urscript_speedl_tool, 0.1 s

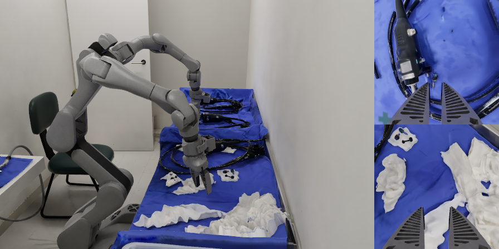R 64 719 1230, 20 96 17, 62 0 -78, 60. L 74 788 2277, 8 96 28, -26 29 -92, 27. Camera 835, 0 34 94, 100 0 0

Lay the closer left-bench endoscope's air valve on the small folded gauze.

speedl(in_tool([0.000, 0.000, 0.000, 0.00, 0.00, 0.00]), a=5) # right
rq_move(124) # right
speedl(in_tool([0.004, 0.001, 0.001, 0.00, 0.00, 0.00]), a=5) # left
rq_move(195) # left
